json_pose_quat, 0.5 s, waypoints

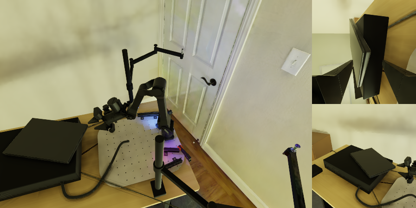R 415 -89 102, 95 3 -31, -31 -2 -95, 57. Camera 188 555 870, -14 -68 -71, -98 21 0
{"arm": {"position": [0.415, -0.089, 0.102], "rotation": [0.418, -0.585, 0.560, -0.412], "gripper": 0.057}}

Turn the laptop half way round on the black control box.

{"arm": {"position": [0.477, -0.085, 0.093], "rotation": [0.423, -0.594, 0.549, -0.408], "gripper": 0.058}}
